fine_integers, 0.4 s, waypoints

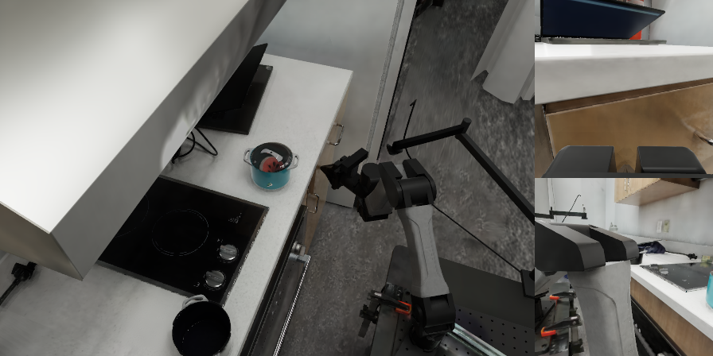R 483 -325 -120, 98 -19 0, -19 -98 3, 0. Camera 68 515 883, 40 -52 -75, -79 -61 0
48322,-32538,-12005,21154,-1646,21036,0

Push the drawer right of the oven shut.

50041,-31127,-14254,21723,-2203,20741,0
